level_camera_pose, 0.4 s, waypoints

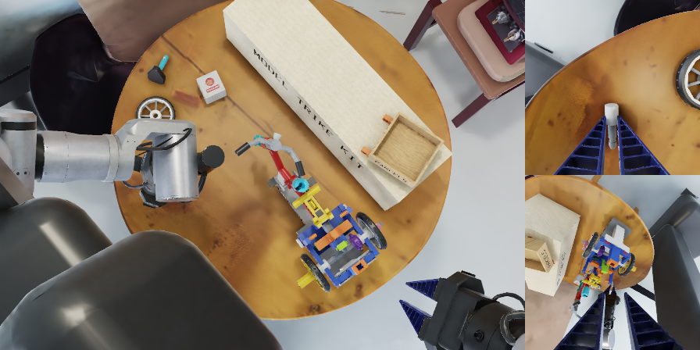R 222 1036 -16, -38 87 31, -34 18 -92, 27. L -201 1290 200, -29 96 6, 29 3 96, 16. Camera 1312, 0 99 16, 100 0 0
R555759246462587531466518408027 L450823300471596506529503596016

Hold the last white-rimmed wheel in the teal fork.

L450823300471596506529503596031
